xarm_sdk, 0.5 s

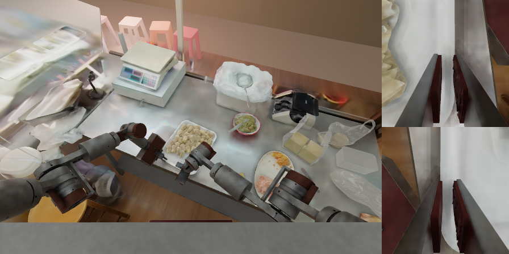R 453 34 29, 30 13 -95, 86 -48 20, 8. L 520 150 29, -4 -46 -89, -85 48 -21, 9. Base. Camera 62 0 960, 59 0 -81, 0 -100 0
right.set_servo_cartesian([452.7, 34.1, 28.5, 167.8, -14.6, 64.1])
right.set_gripper_position(80)
left.set_servo_cartesian([520.0, 150.4, 28.7, -166.6, -24.3, -125.2])
left.set_gripper_position(90)
base.move(0.0, 0.0, 0.0)

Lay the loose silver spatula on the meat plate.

right.set_servo_cartesian([452.8, 36.4, 29.3, 167.9, -14.8, 64.0])
right.set_gripper_position(344)
left.set_servo_cartesian([520.2, 151.3, 28.5, -166.6, -24.4, -125.1])
left.set_gripper_position(343)
